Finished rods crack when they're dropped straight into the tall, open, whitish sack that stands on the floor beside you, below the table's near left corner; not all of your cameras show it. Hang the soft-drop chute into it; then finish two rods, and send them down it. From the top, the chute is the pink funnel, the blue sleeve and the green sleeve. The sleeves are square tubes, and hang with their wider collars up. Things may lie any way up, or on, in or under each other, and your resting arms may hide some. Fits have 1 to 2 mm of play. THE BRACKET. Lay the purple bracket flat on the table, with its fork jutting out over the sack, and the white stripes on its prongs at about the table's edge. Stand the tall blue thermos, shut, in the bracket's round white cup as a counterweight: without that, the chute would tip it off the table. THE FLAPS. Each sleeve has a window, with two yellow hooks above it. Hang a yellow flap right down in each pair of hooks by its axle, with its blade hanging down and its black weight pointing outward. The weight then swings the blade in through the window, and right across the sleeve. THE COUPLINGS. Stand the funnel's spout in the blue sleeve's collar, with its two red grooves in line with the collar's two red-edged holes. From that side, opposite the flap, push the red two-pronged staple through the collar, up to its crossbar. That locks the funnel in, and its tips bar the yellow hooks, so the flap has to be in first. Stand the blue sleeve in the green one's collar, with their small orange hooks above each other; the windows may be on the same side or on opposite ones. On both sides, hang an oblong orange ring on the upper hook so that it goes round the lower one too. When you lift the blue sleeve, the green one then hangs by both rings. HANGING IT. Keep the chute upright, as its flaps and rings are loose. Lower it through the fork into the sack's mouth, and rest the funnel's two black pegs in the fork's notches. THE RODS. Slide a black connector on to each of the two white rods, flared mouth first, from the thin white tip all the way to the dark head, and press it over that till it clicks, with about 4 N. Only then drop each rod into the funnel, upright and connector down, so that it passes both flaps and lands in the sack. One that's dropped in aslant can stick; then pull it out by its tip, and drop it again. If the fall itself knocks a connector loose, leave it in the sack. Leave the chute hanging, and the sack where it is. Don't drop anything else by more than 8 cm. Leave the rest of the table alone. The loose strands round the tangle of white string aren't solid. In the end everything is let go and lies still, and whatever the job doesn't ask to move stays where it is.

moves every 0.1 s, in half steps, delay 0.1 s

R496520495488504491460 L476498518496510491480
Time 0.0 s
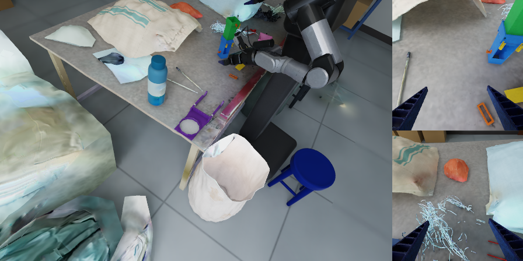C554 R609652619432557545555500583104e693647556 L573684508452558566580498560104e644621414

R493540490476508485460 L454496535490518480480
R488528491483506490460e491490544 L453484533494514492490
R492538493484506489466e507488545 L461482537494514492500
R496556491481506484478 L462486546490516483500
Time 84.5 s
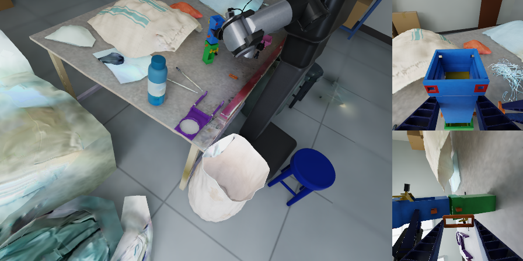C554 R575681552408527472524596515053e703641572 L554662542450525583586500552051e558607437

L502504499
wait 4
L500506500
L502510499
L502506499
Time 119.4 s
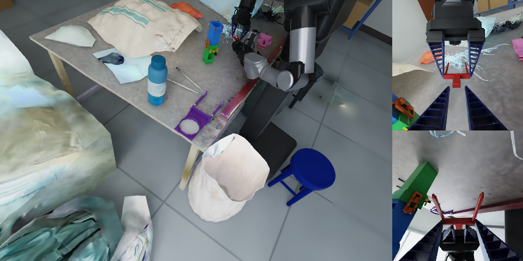C554 R592679552478576439595530503056e670622593 L593678546493514599596530502028e627636423

L500502513
L500502510
L500502510
L500500510
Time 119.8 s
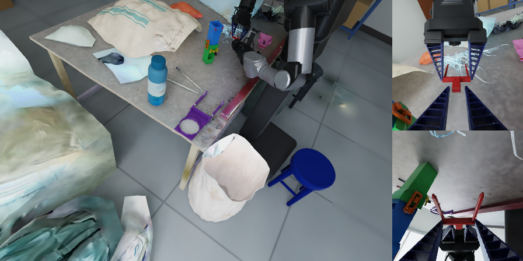C554 R592679552478576439595530503056e670622593 L593678549493514599595530502028e625637424

L500500510
L500502510
L500500507500500500472
L500500503500500500472
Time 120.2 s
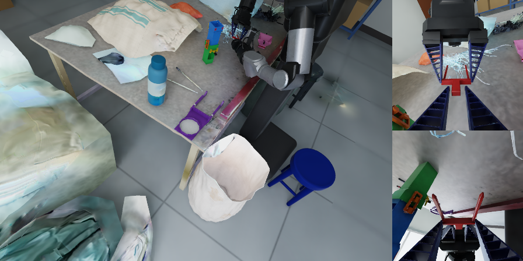C554 R593679552478576439595530503056e670622593 L593678550493514599595530502021e624638425

L501498502500500500486
L503500500500500500487
L503500500500500500487
hold
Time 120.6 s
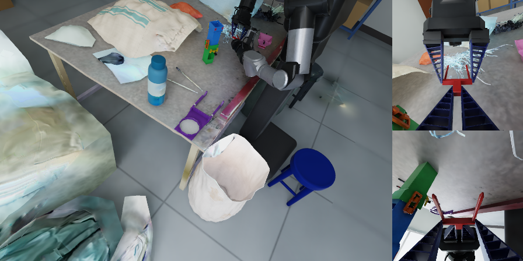C554 R593679552478576439595530503056e670622593 L593678551493514599595530503014e624638426

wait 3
R499500498500502500514
R499500498500502500514
R499498498498500501511
hold
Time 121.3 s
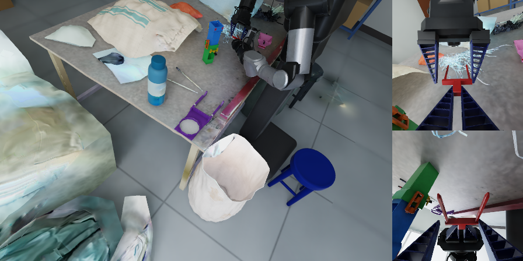C554 R592679552477576439595531502067e670622593 L593678551493514599595530502014e625638426

R504502499
R504502499
hold
R507478520
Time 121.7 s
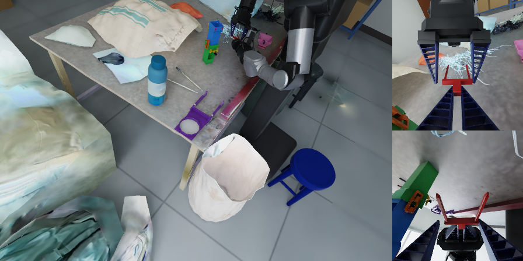C554 R592679552477575438595531502068e670622593 L593678551493514599595530502014e625638426

R513456538
R512444549
R512444546
R506468528
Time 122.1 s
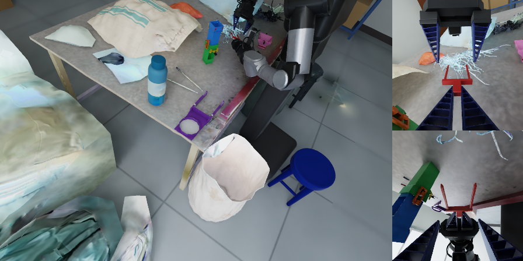C554 R595671559478575438595530502068e672619597 L593678551493514599595530502014e625638426

R500490507
hold
hold
hold
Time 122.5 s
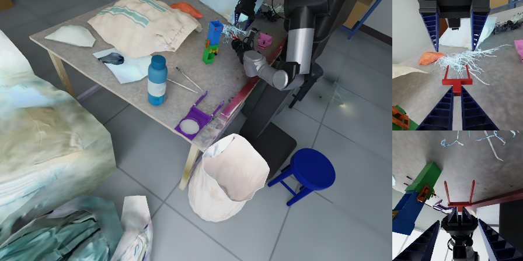C554 R595668561477575438595531502068e674617598 L593678551493514599595530503014e624638425

hold
R525508516500508497536 L501486494495494494490
R549518531502514496536 L500474487490488490490
R557522539504518495522 L512466486488488491490
R535512523503510498505 L512474496494494495490
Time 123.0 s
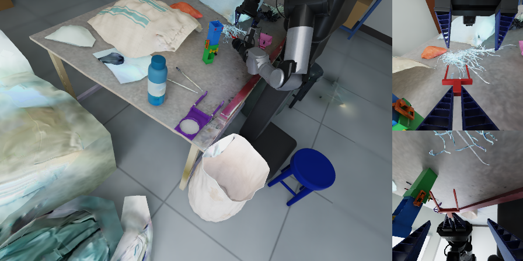C554 R602670566475577441596528496101e681617600 L592676548486520597597525509014e617635420

R534512525503508498500 L514474495495494494490
R544518532502510496500 L502474486490488490490
R557524539502512493500 L505468484489488488490
R537514525502508496500 L506474491495492494490
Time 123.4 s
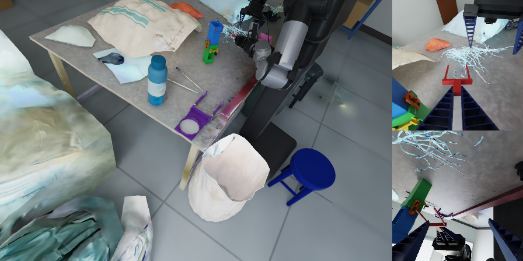C554 R611674572474579444596525489103e691617601 L592671545479528594597519516014e601629416

R535512526502508496500 L506474478501490494490
R545516533504510495500 L500472460502484493490
R556522541504510492500e545500493 L498468451504480492490
R535514526502506496500e528504494 L497480467504486495490e555480471
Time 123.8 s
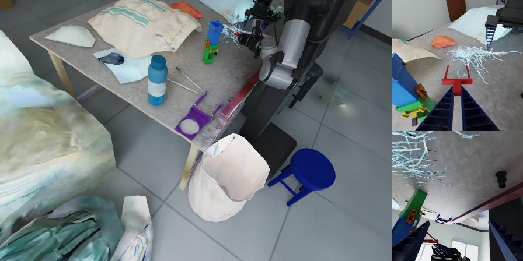C554 R621678578474581448596521483103e700616601 L592665539472529592596514525014e605626412

R536512528502508496500 L499488466510490497490
R549516538502508493500 L499484456517488500490
R557520542504508492500 L501496442514486499490
R536512528502506493500 L500502457507490500490
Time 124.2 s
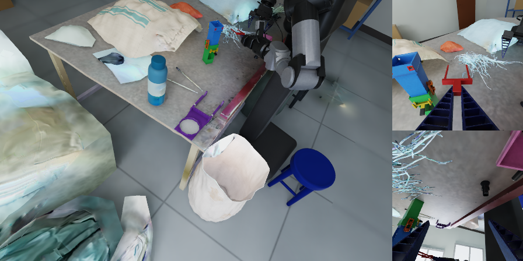C554 R630681585475583450596516478103e706615601 L592660532464520591593510535014e621620406

R535512529501506494500 L503496460513494500490e446476481
R546514538501508494500 L505494456518494501490
R559518545503510490500 L505494456520496503490
R539512528502506493500 L505500471511498502490
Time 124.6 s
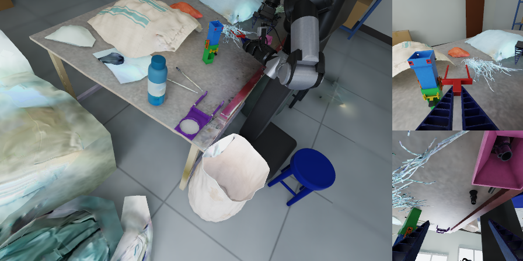C554 R640684592476585452596512474103e711613600 L591658523457509590590505542014e615615403

R537510529501504494500 L501500472511498502490
R547512539500506493500 L495494461520496500490
R556514548500508490500e510498497 L495498454520496500490
R537508532501504494500e505502496 L499500468511498502490
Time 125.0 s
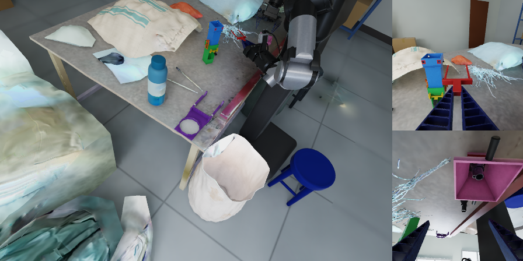C554 R649687599479586454595507470103e714611601 L590656515454497589589499546014e610613402

R533512530499504496500 L481502472504498502490
R546518538500506493500 L463498465506498501490
R549518541498506491500 L457498463505498504490e452482499
R537512529500504493500 L471498475e460488503
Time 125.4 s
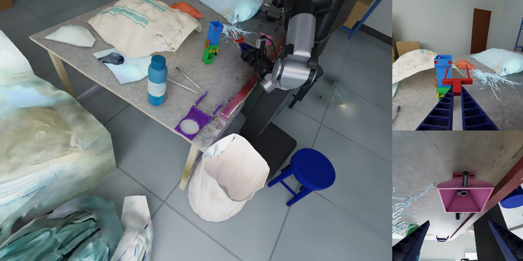C554 R658690606482587454594502467103e715611600 L585656508452491587588496548014e605611402

R514506512 L474502499496502501490
R502502503 L470506513492500499490
L469500516492500499490
L477500513493500500490
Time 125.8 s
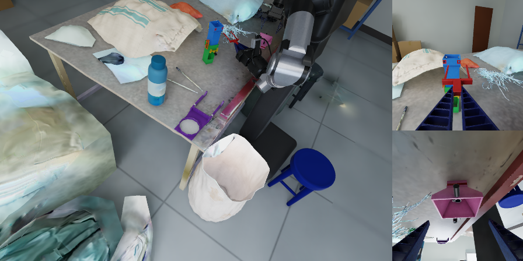C554 R661691609483587454594500465103e714610601 L578656507452495587588498548014e600609402

L483500510494500502490
L486502508
Re499488506 L488500507497500500490
Re500488507 L489502506496500498490
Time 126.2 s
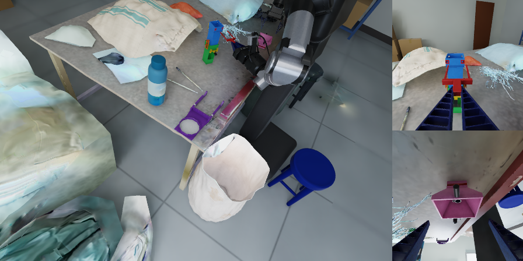C554 R661691609483587454594500465103e714610601 L574657509451498587587500549014e598608402

R504500502 L492500506
L492500506496502501490
L492502506
L494500505
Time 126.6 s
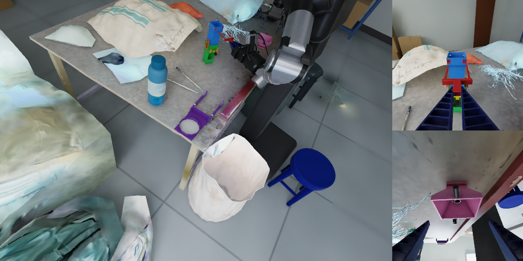C554 R661691609483587454594500465103e714609601 L573657510451500587587500549014e597607402

L497502502
hold
hold
hold
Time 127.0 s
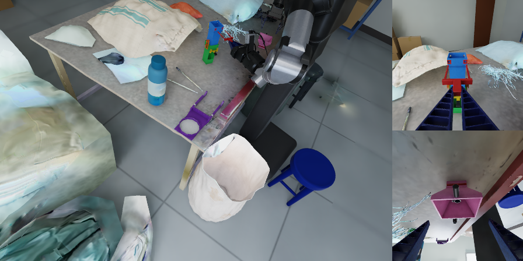C554 R661691609483587454594500465103e714609601 L572657510451500587587500549014e596607402

R493526488
R488552474500498500500
R490552467
R496534481
R498524487
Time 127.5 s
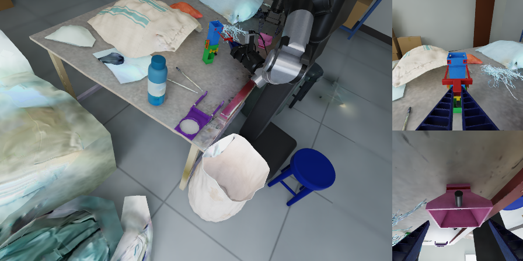C554 R659699605483587454594500466103e713613600 L572657510452500588588501548014e596607402

R498524487
R499524486
R501514492500500500460
R502506496500500500460
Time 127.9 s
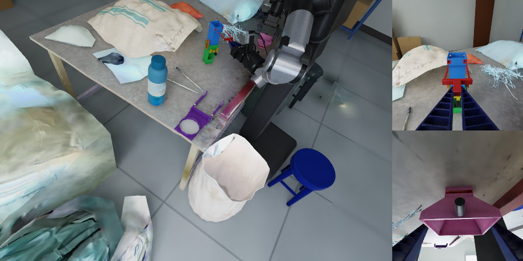C554 R658703602483587454594500466097e712615599 L572657510452500588588501548014e596607402

R502502499500500500460
R502502499500500500460
R502502499500500500460
R502482499
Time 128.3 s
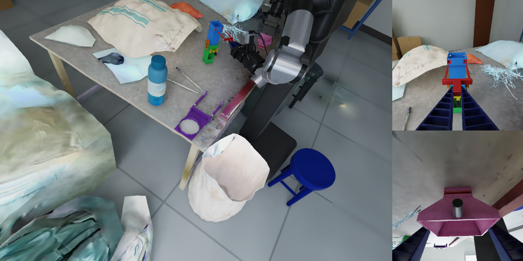C554 R658703602483587454594500466092e712615599 L572657510452500588588501548014e596607402

R503462500
R500450503
R500450500
R499450498
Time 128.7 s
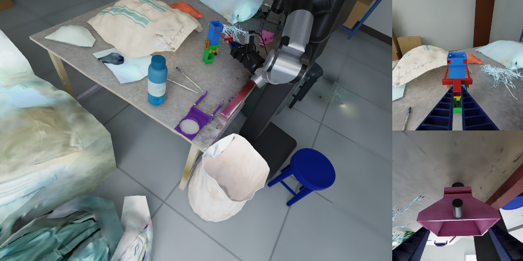C554 R658696602483587454594500466092e715612600 L572657510452500588588501548014e596607402

R500450500
R500470500
R500490500
hold
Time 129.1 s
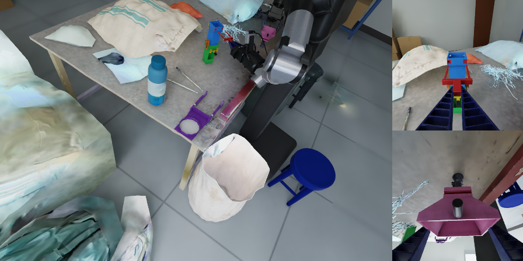C554 R658688602483588455594501466092e718608601 L572657510452500588588501548014e596607402

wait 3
R476490485502508499490
R451480472504516499490
R442478466507516502490
R445478467506516501490
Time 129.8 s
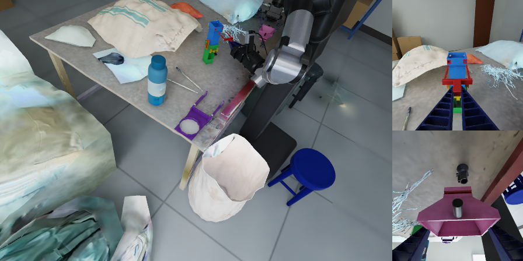C554 R652686598480588457591500458092e719607600 L572657510452500588588501548014e596607402

R443478465506514501490
R441476465504512502490
R465486477501506502490
R465484477501506502490
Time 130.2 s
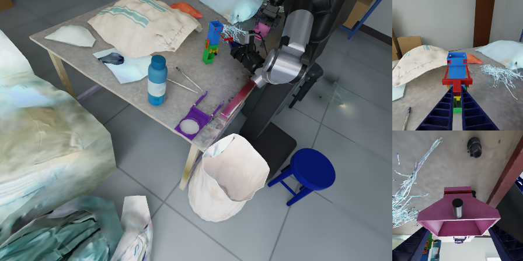C554 R641681592476589462586501449092e719607600 L572657510452500588588501548014e596607402

R453476471501512502490
R441468462502510506490
R466482475e489514498
R466480475501504502490e486516498
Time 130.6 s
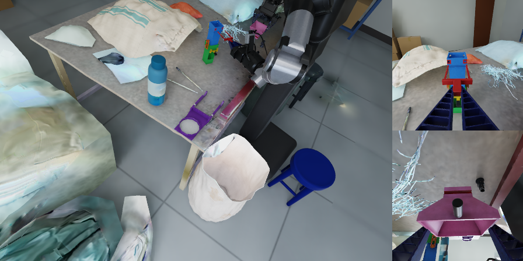C554 R632677586472589465582503442092e716608601 L572657510452500588588501548014e596607402

R455470471501510502490
R445462464499508506490
R467478477
R457468470500506503490
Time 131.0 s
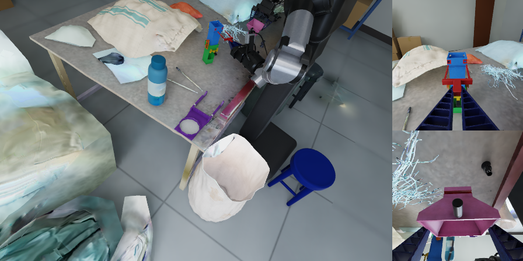C554 R624671581469589466578504437092e712611601 L572657510452500588588501548014e596607402

R435450457498514504490
R423436445497510510490
R427438447498510507490
R426438446498510507490
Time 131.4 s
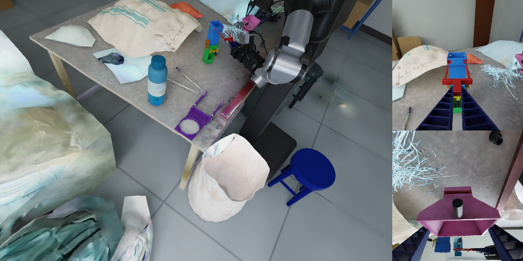C554 R611661572463587468571504430092e703612603 L572657510452500588588501548014e596607402

R425438444498510507490e420516498
R423442445496510505490e412514494
R420440448495510506490
R432454456498508504490
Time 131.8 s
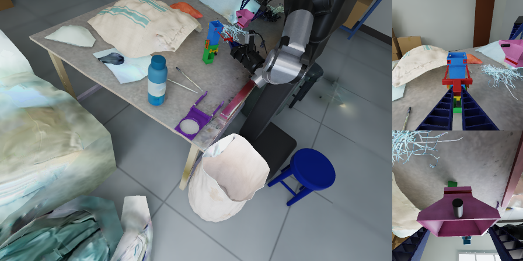C554 R595648561457585469564504423092e687614603 L572657510452500588588501548014e596607402

R441464462500506503490
R443470465498506501490
R467482480
R466486481500504500490
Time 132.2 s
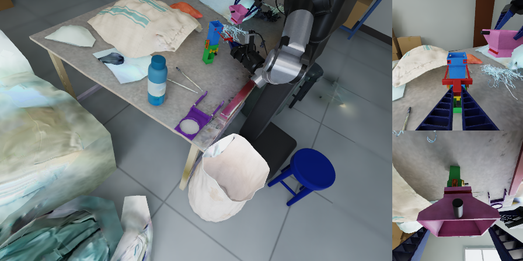C554 R584641553454584470560504420092e672612601 L572657510452500588588501548014e596607402

R449482473499508498490
R439476463499506498490
R466488481e457498480
R463492481502504499490e456500475
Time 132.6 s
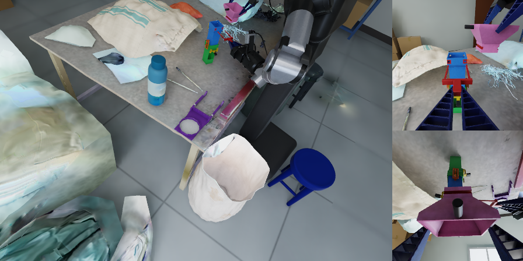C554 R575637548454584471556502417092e662610597 L572657510452500588588501548014e596607402

R445490477500508497490
R443488471
R462494483502504499490
R468500487502504499490
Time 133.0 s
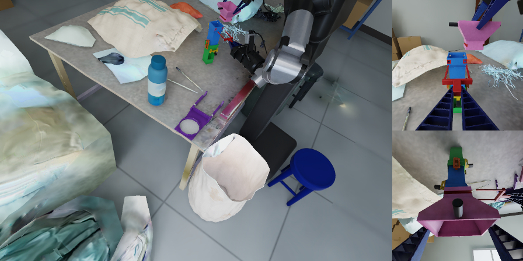C554 R565636544454585473553502415092e652608592 L572657510452500588588501548014e596607402

R468506487500504497490
R470506487
R476504488502502499490
R480504490502502499490
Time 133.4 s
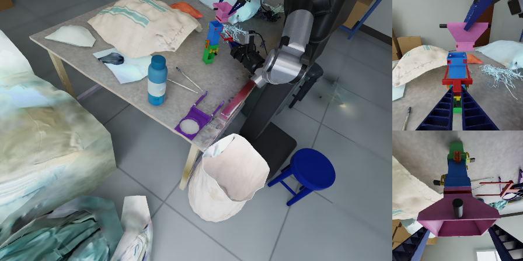C554 R559636541455585475550501414092e647606589 L572657510452500588588501548014e596607402

R484502492
R486502495
R486502495500502500490
R488502494
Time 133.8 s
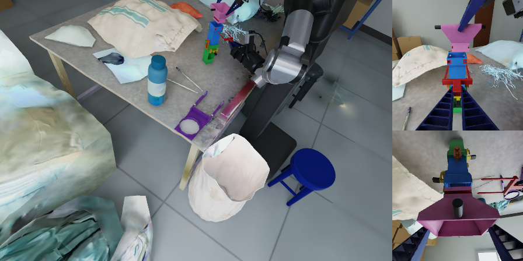C554 R556637540455586475549501413092e645605587 L572657510452500588588501548014e596607402

R488502494e492482503
R489502496e494480505
R494502502
hold
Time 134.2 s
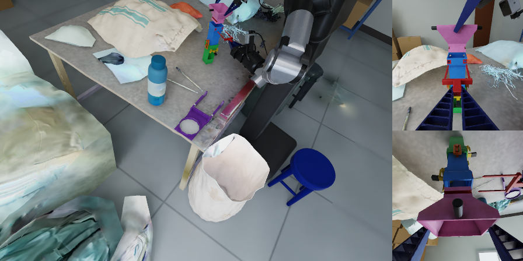C554 R555637539455586475549500413092e644603587 L572657510452500588588501548014e596607402

hold
hold
R497504500502502499490
R499508498
R500510497
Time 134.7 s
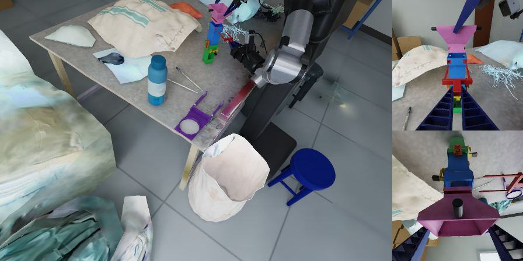C554 R554638539455586476548501412092e644603587 L572657510452500588588501548014e596607402

R500512497
R499512496500500497490
R499506496e498490504
Re499490506
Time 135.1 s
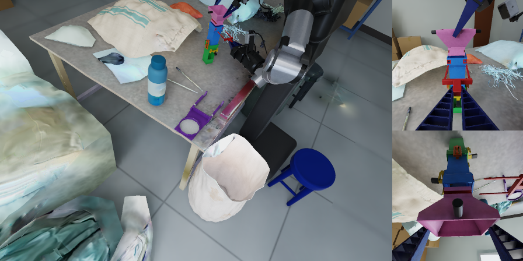C554 R554640539456587476548500412092e643603586 L572657510452500588588501548014e596607402

hold
hold
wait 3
R502506499
R503510500
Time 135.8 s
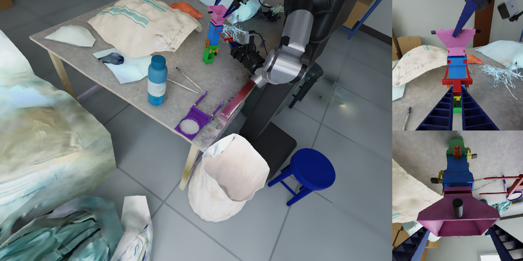C554 R554640539456587477548500412092e643602587 L572657510452500588588501548014e596607402

R502508499
R500506500
R500508500500498503490
R500508500
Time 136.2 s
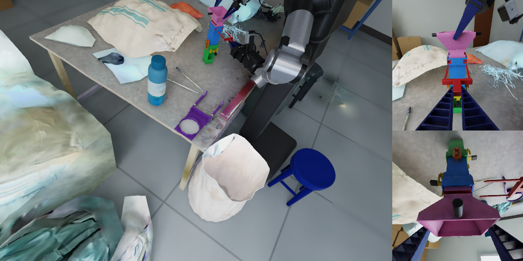C554 R554642539456587476548500412092e644603587 L572657510452500588588501548014e596607402

hold
Re500490507
Re500490507
hold
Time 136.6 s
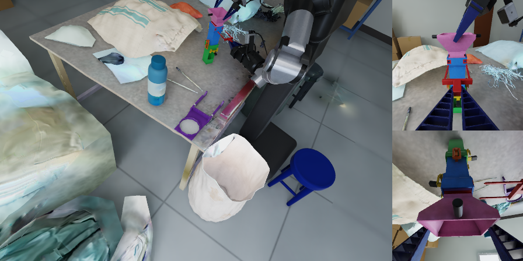C554 R554643539456587476549500413092e644603588 L572657510452500588588501548014e596607402

hold
hold
R500504500
R500512500
R500516500
